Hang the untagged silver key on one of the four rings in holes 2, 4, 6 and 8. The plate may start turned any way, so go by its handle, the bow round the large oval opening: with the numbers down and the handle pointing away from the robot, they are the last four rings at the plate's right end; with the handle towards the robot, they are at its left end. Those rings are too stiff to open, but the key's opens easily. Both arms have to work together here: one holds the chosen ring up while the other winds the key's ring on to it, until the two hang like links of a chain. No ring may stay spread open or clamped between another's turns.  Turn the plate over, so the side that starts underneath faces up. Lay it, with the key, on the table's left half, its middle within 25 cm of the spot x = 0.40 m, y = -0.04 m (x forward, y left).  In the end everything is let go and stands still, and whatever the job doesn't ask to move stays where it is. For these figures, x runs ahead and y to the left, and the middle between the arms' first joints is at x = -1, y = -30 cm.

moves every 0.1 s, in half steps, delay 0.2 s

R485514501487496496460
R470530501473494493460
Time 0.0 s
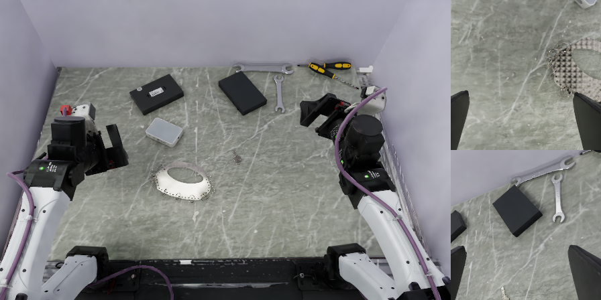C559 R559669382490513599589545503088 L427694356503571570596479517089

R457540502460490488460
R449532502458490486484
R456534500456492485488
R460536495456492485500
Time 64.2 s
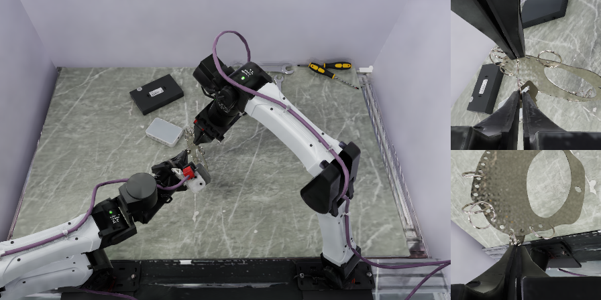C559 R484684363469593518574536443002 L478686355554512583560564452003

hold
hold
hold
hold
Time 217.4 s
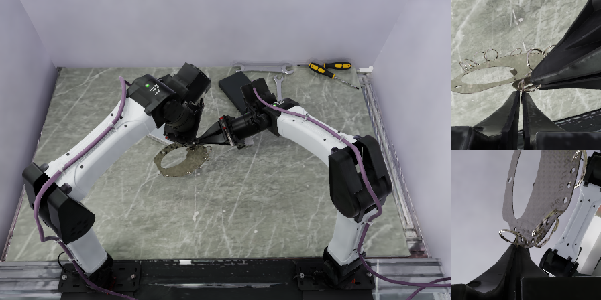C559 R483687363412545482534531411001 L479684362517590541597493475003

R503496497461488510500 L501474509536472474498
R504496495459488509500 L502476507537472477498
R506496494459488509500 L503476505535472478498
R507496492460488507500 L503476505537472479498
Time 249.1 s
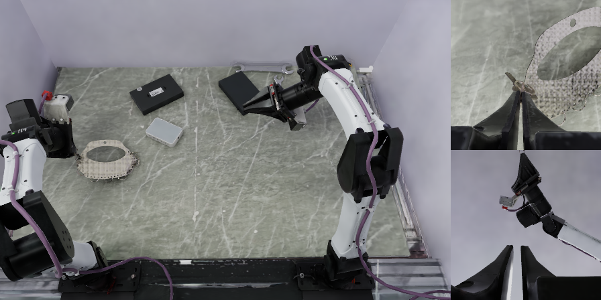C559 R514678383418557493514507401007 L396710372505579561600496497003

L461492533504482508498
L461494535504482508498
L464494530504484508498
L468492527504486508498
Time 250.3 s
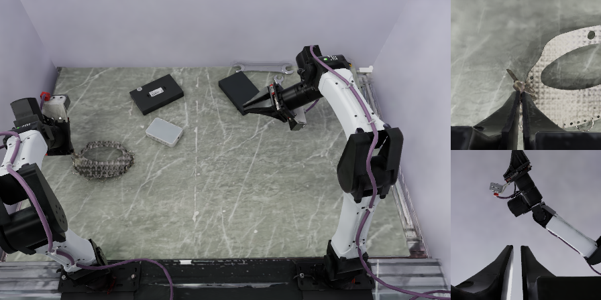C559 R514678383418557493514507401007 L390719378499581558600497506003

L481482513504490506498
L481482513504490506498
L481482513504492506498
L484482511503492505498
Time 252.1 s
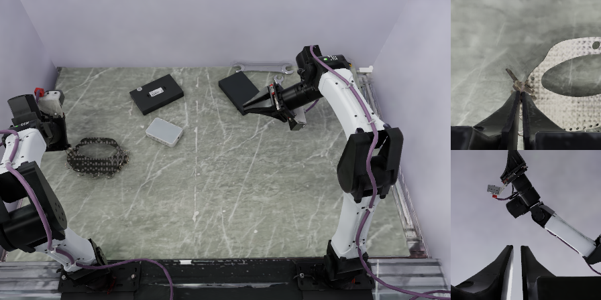C559 R513678383418557493514507401007 L386718381493579561599500512003

L505536485
L505540485
L507538485
L507536485496504499498
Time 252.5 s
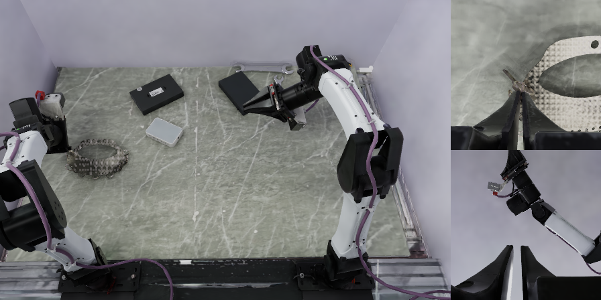C559 R513678383418557493514507401007 L386720380493579561599500512003

L507534485
L505536485
L505536485496506499498
L503536484496506499498
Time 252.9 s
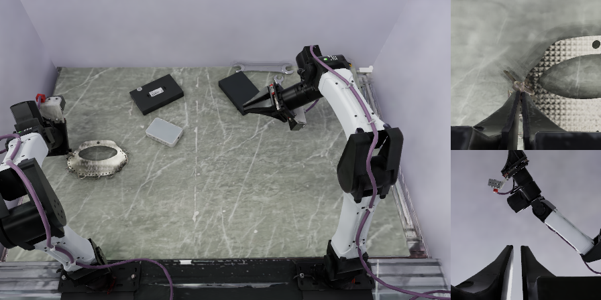C559 R513678383418557493514507401007 L385723380492579561599500513003

L503534484496506499498
L503536484496506499498
L507532485496508499498
L505532485497508497498
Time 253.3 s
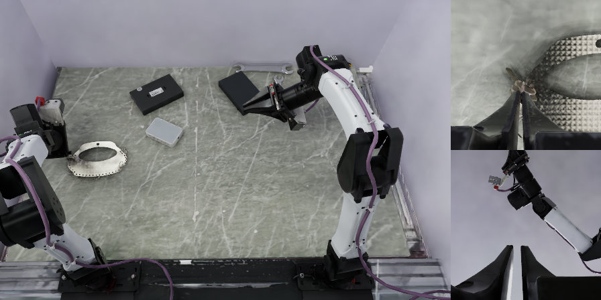C559 R513678383418557493514507401007 L384725380491579560599500514003

L505532485499508497498
L505530485499508497498
L507530485497508497498
L510524489497510497498
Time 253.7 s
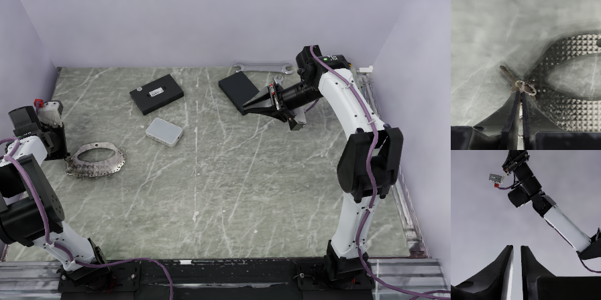C559 R513678383418557493514507401007 L382727379491579560599500515003

L512522489497510497498
L514518490499510497498
L514516490499510497498
L514516490499508497498
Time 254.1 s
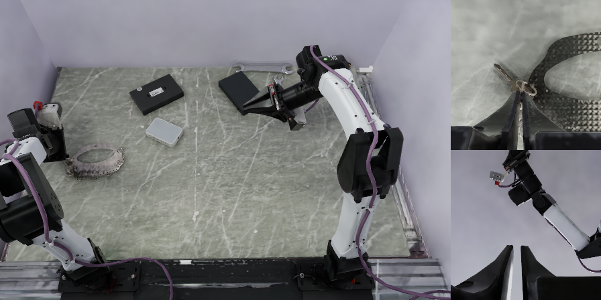C559 R513678383418557493514507401007 L381729379491580560599500514003

L514518490499508497498
L514516490497506497498
L511512491497506497498
L510510491
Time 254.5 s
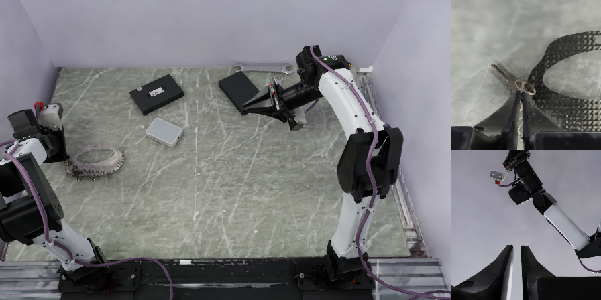C559 R513678383418557493514507401007 L382729379492579561599500512003

L508510490
L505508491
L503506491
L503506492
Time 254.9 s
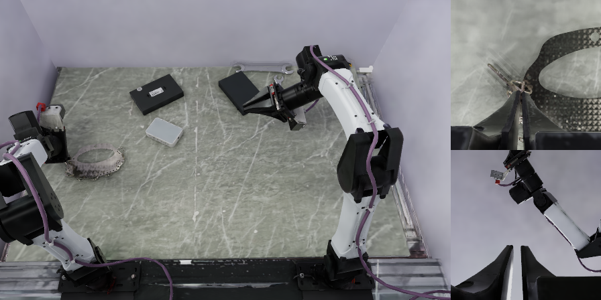C559 R513678383418557493514507401007 L383730379494579561600500510003

L503506492
L503506492
L503506492
L503506492
L503506492
L503506492
L503506492
L503506492
L503506492
L503506492
L503506492
L500500500500500500498
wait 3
L500498500500500500518
L500498500500500500518
L499494502500500500516
L492480516509500505500
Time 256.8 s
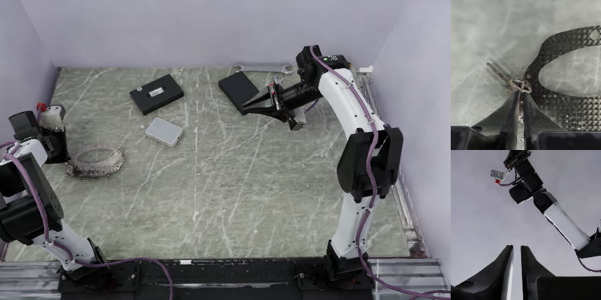C559 R513678383418557493514507401007 L383731377495580559600499510011

L487468519511500506500
L488460517513500506500
L491436508513500506500
L495412503513500506500
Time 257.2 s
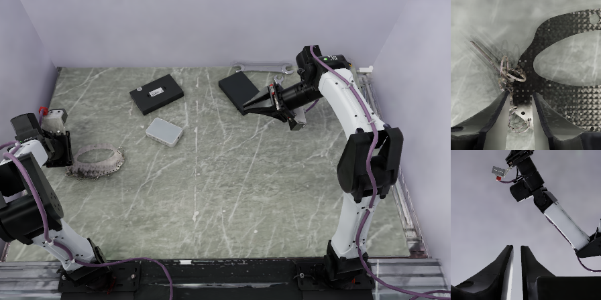C559 R513678383418557493514507401007 L384732375497582557599497510020

L501382504514502509500
L502358513520502511500
L502358524520502511500
L505372523518502510500
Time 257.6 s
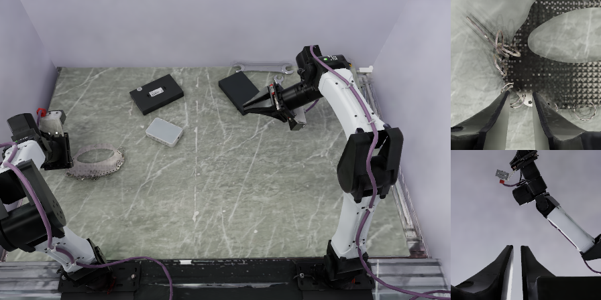C559 R513678383418557493514507401007 L386727371498584554599496511020

L507400523516500510500
L507420523515502507500
L504434527516500508500
L496438530518500508500
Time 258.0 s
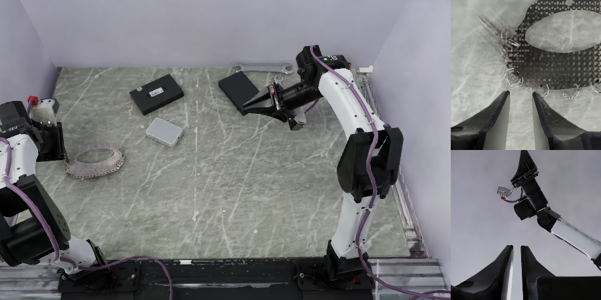C559 R513678383418557493514507401007 L387715370497583555599497510020

L494440536520500511500
L491440539521500511500
L490438543523500512500
L490438543523500512500
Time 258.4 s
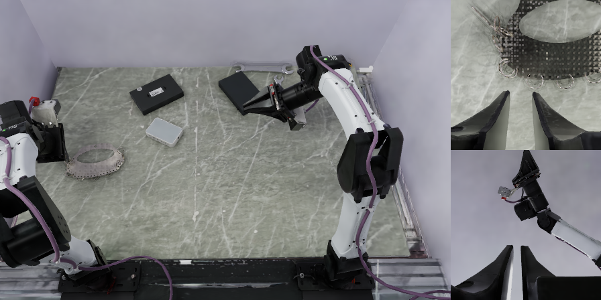C559 R513678383418557493514507401007 L388715368498585552599495510020

L489444539523500512500
L490460530518500508500
L491482520511500506500
L494496513
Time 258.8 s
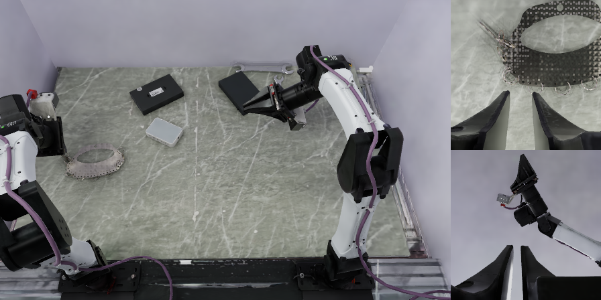C559 R513678383418557493514507401007 L388708372496581558599498510020

L496504507
L499506504
L500508500
L500508500
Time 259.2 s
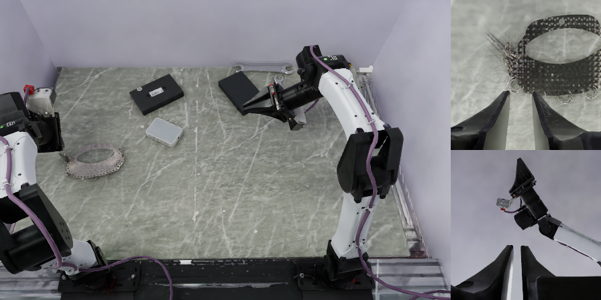C559 R513678383418557493514507401007 L387706374494579561599500510020

L501508498
L501508498
L501506498
hold
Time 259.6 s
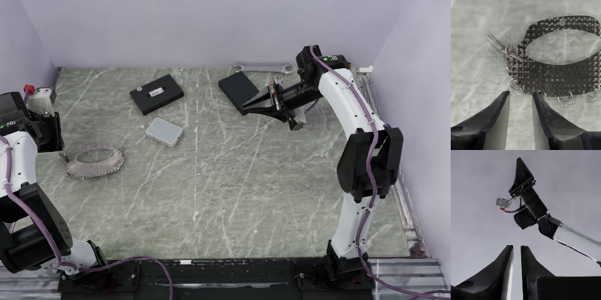C559 R513678383418557493514507401007 L387707374494579561599500510020

hold
hold
hold
hold
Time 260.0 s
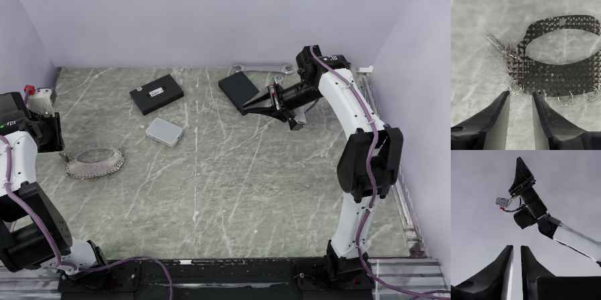C559 R513678383418557493514507401007 L387707374494579561599500510020

hold
hold
hold
hold
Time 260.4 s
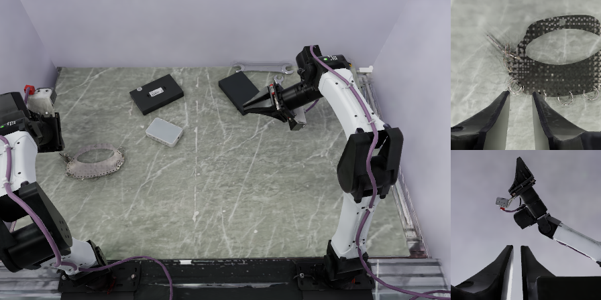C559 R513678383418557493514507401007 L387707374494579561599500510020

hold
hold
hold
hold
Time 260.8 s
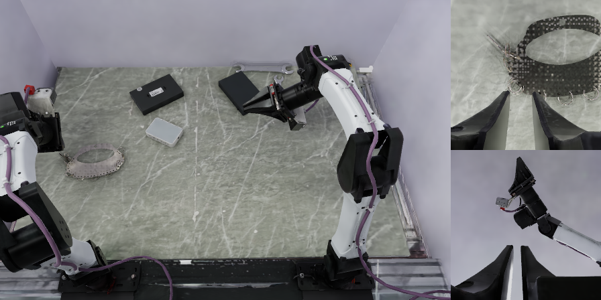C559 R513678383418557493514507401007 L387707374494579561599500510020

hold
hold
hold
hold
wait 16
done
